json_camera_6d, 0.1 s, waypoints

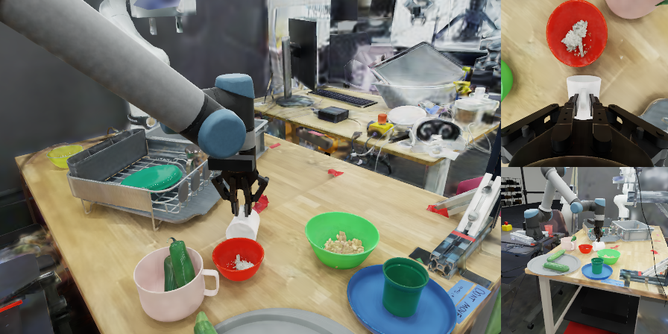R -20 96 805, 4 91 40, -98 -4 19, 19. Camera 521, -5 -90 -42
{"arm": {"position": [-0.020, 0.096, 0.805], "rotation": [-0.192, 0.402, -0.895, -0.981, -0.043, 0.191], "gripper": 0.019}}

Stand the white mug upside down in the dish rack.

{"arm": {"position": [-0.019, 0.089, 0.808], "rotation": [-0.189, -0.025, -0.982, -0.981, -0.040, 0.190], "gripper": 0.019}}
